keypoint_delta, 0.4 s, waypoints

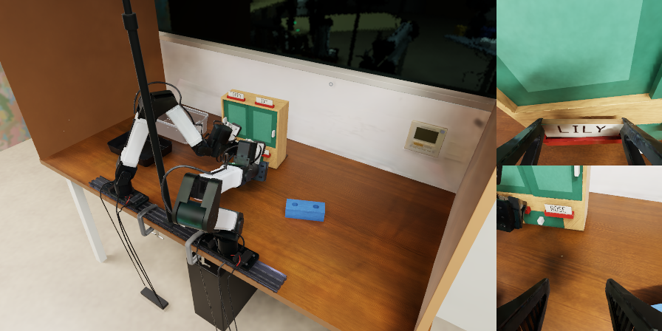R 30 741 1045, 29 50 82, 94 -1 -33, 56. L -65 802 1330, 38 32 87, 87 19 -45, 71. Camera 901, 0 57 82, 100 1 0

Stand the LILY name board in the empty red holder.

R500500500496500501504500498 L496506501479489510550519476
